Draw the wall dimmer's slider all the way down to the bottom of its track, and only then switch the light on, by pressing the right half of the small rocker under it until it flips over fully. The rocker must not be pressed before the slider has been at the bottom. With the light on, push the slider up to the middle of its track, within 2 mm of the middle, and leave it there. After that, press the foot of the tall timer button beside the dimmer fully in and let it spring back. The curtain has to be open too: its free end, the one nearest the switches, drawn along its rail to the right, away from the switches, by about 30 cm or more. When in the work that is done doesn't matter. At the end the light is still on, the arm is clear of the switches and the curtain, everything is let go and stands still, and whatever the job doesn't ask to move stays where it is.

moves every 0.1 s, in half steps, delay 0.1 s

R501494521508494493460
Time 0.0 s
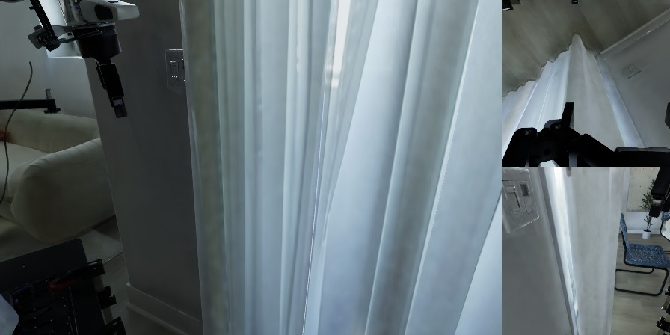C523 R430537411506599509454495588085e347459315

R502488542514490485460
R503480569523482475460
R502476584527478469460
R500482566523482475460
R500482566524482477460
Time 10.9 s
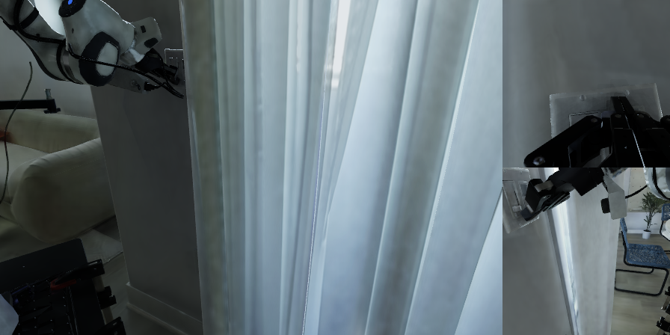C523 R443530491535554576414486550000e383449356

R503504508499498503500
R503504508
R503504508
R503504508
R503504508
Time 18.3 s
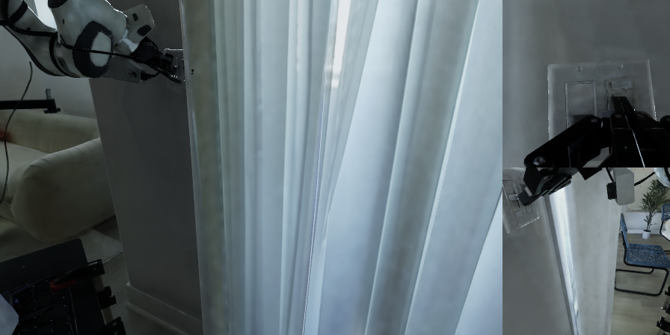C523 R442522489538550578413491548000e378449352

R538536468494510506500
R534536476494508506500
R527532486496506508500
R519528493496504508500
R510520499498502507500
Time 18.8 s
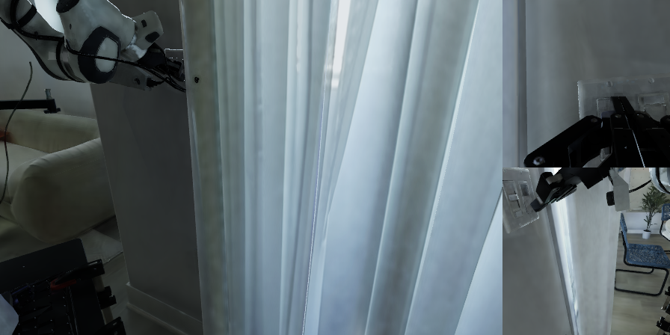C523 R449527485540553575416490553000e380449353

R508510504
R506504506
R503502509
R503504509501500504500
R503504509
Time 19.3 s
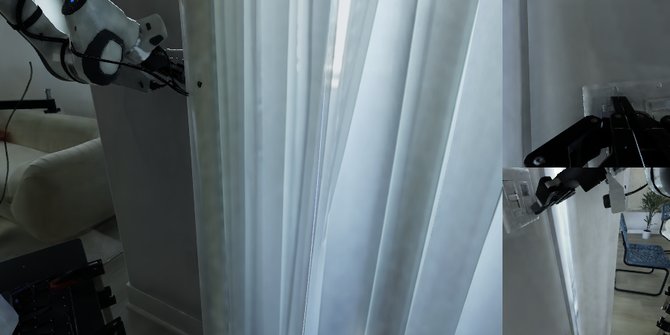C523 R450528486540554574416488553000e382449354

R503504508499500504500
R503504508
R505504507499500504500
R505504507
R505504507
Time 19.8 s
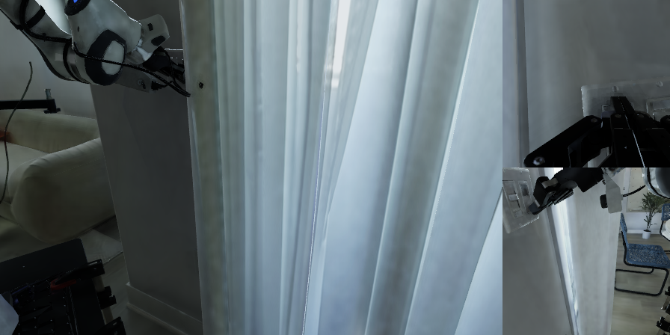C523 R451529487539554575416487553000e383449355

R505504507499500504500
R505504509
R505504509
R505504509
R505504509
R505504509
R505504509
R505504509
R505504509
R505504509
R494500483499504504500
R483496457499508504500
R473494429496518506500
R464492402493524505500
R456490386491528503500
R462490371488532502500
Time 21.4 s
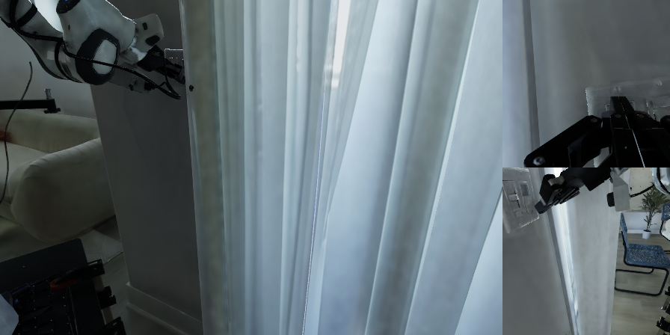C523 R450528484542554573419485557000e379449353

R473492361487536500500
R482492356487538500500
R490494379489532500500
R502492379491534499500
R513492379491536499500
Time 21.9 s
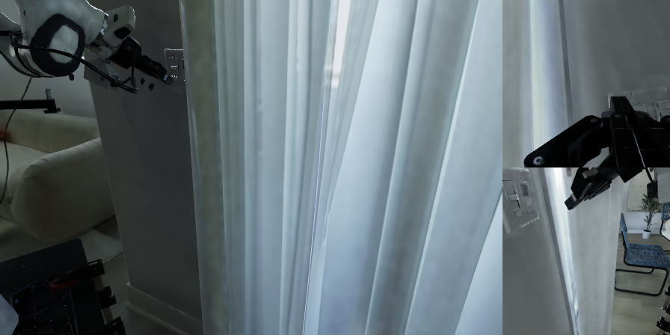C523 R444527467551559563428488569000e354452343

R522494374491538499500
R518494394494532500500
R528492397494534500500
R541492399494536500500
R553492397494538500500
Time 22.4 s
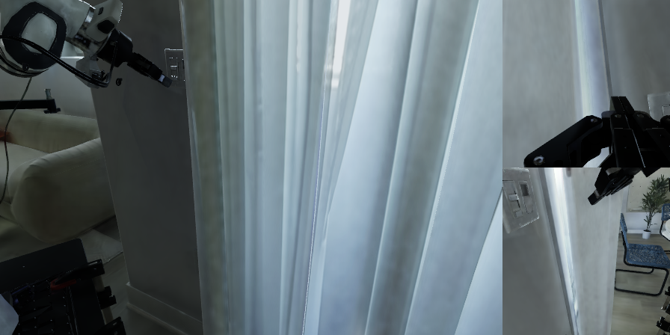C523 R448526450561562550441493581000e337460337

R565492401493538498500
R572494409491538499500
R568496421491536499500
R571498431492534501500
R576494438494532500500
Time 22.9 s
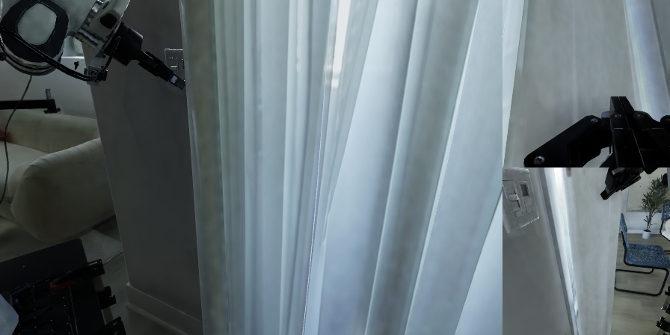C523 R461525436569563535457497590000e330465342

R558492454496524499500
R565494454496520501500
R572496452496518501500e523490543
R578498450499516503500e536482543
R589498446499512503500
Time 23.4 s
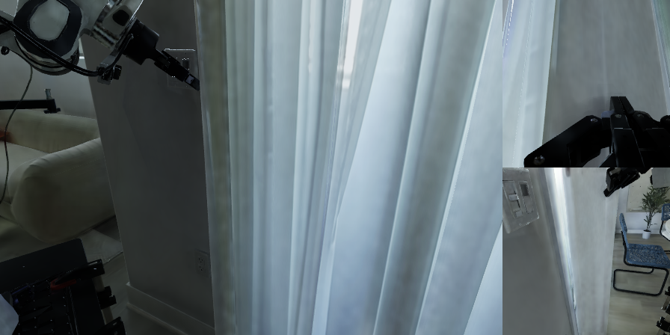C523 R472525428573564525468499595000e332465350

R595498446498506501500
R599498444
R579498458
R580498457
R582496457
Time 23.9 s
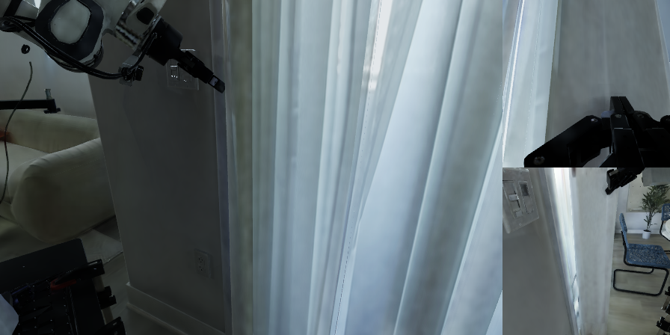C523 R485525420574564522471500596000e340460355

R591496451
R575496459
R579496458
R582496457
R591496451
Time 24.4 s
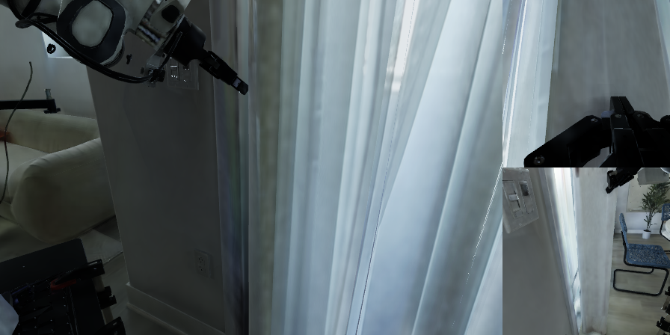C523 R499525413573564522471500596000e353454355

R577496459
R580496457
R585496458
R594496453
R577496460
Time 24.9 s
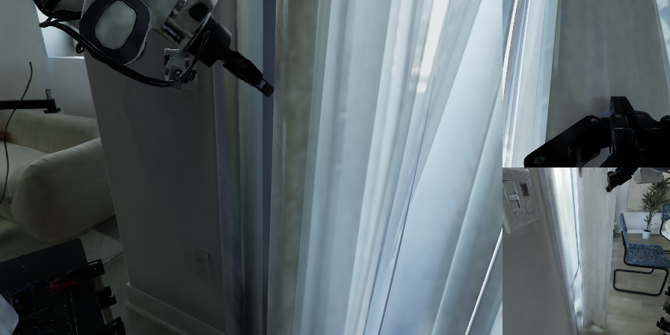C523 R511525406573564522471500596000e366450354

R580496457
R584496456
R591496451
R598496447
R604498445
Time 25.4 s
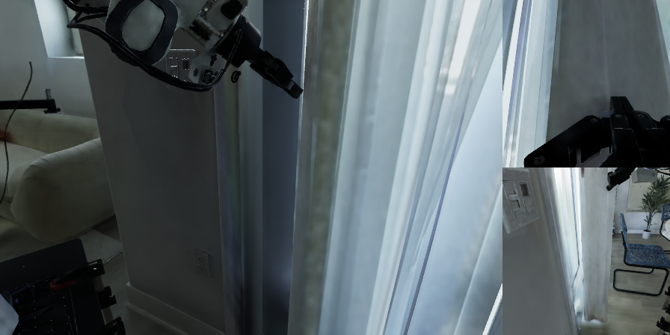C523 R524525399573565522471499596000e378449352

R592498453
R589498456
R583498458
R570498465
R560498471
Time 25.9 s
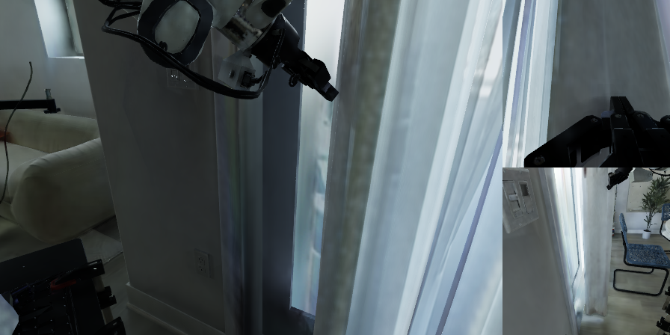C523 R539525391573564522472499596000e391449348

R522494484
R492488494
R454476495
R425466490
R415466487
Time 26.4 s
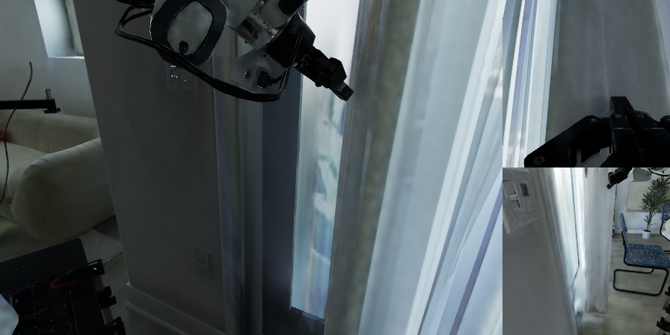C523 R543524388574564523471499596000e395449347

R399464472497500503540
R395468460498500505540
R397470453498502505540
R415480462498500505540
R424486465498500507540
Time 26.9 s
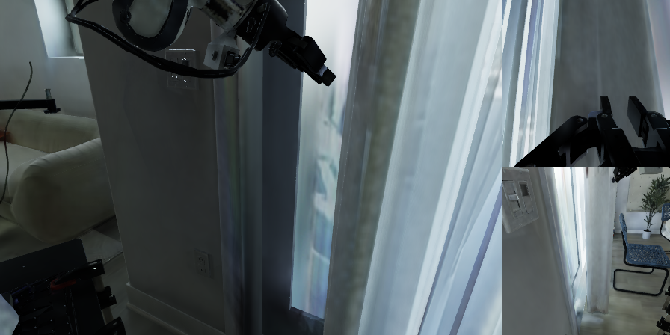C523 R533517385575562522472500596021e381448347

R434490468500500506540
R441492470500500506540
R444494473500498506539
R448496478500498506530
R454498482500498506521
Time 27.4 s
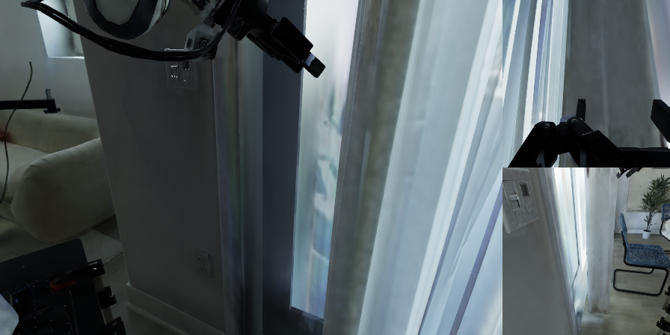C523 R525513380575563521472501596068e370449345

R457500485499498504513
R459500487
R459500485
R459500485502498506500
R463502490502498506500
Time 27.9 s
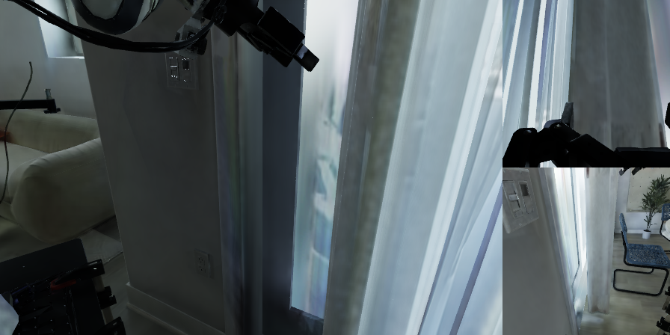C523 R523511378575563521472501596085e366449344

R466504493502498506500
R469506496502498506500
R472508497502498506500
R474508498502498506500
R474508498502498506500
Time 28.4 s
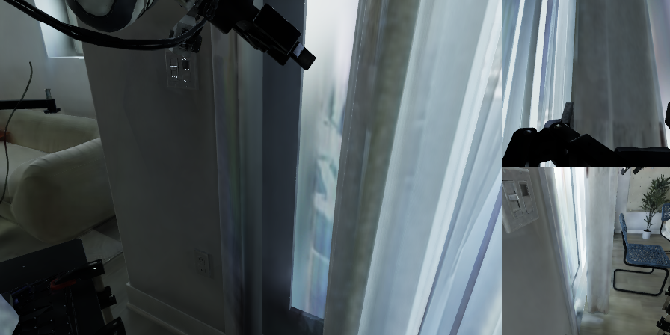C523 R521511377575563521472501596085e364449344

R478504497
R482502498
R491500499
hold
hold
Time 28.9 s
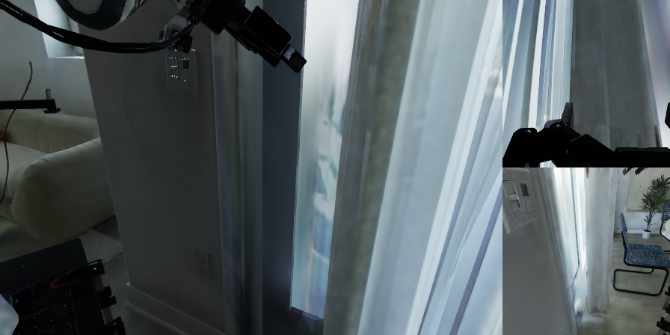C523 R518511376573564522472500596085e361450343

R504502501
R504502501
R504502501
R504500501
R504500501
R504500501
R504500501
R504500501
R504500501
R504500501
R504500501
R504498501
R504498501
R504496501
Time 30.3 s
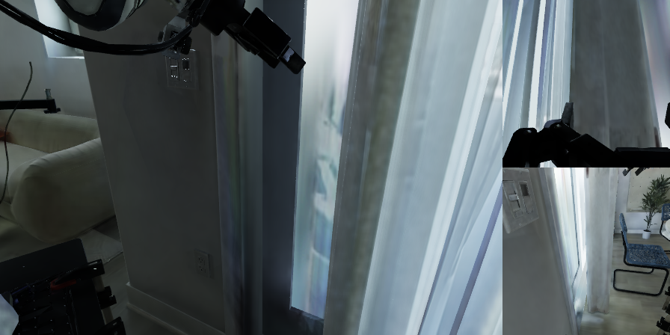C523 R517512376573564522472500596085e361450343

R504496501
R504498499
hold
hold
hold
hold
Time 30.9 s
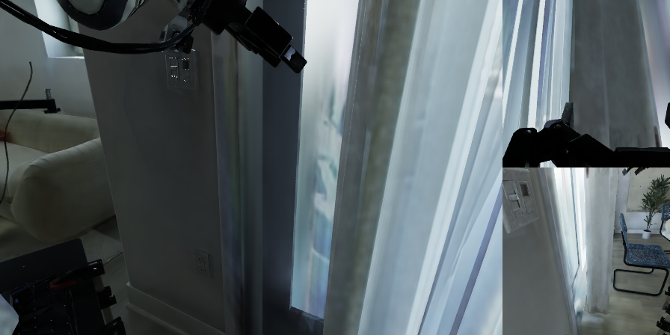C523 R518512376573564522471500596085e362450343

hold
hold
hold
hold
hold
